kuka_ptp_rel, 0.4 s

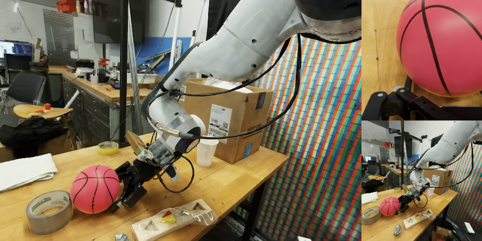R joints -8 25 11 -125 80 133 39, 570 176 14, 20 79 -58, 97 -25 0, 82. Camera 139 362 404, 66 -69 -30, -69 -71 10

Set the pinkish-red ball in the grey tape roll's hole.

PTP_REL {A1 4.83, A2 -6.74, A3 -1.14, A4 -0.95, A5 -12.25, A6 5.08, A7 15.54}
GRIP(82.4)
